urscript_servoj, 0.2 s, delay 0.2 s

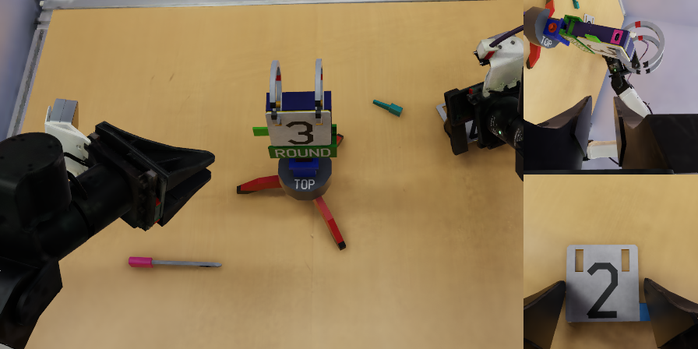R joints 5 117 64 19 -14 -10, 505 -221 19, 76 31 -57, 39 -92 1, 84. L joints -15 55 54 -26 18 -79, 286 144 280, 75 -51 -43, 33 -27 90, 25. Camera 2 -2 854, 43 12 -90, 6 -99 -10
servoj([0.0859, 2.0474, 1.1109, 0.3301, -0.2437, -0.1727]) # right
rq_move(3) # right
servoj([-0.2619, 0.9673, 0.9485, -0.4537, 0.3056, -1.3786]) # left
rq_move(180) # left

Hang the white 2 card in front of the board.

servoj([0.0910, 2.0503, 1.1098, 0.3300, -0.2377, -0.1570]) # right
rq_move(0) # right
